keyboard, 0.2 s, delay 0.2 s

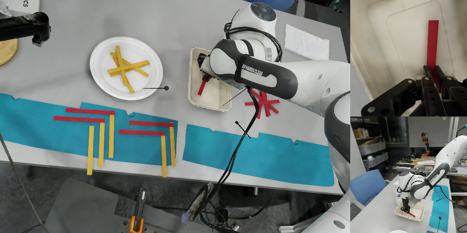R 393 845 531, 0 100 0, -94 0 35, 11. Camera 865, 29 88 38, 95 -31 0

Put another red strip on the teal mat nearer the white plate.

> a17 r9 s9 q4 x11
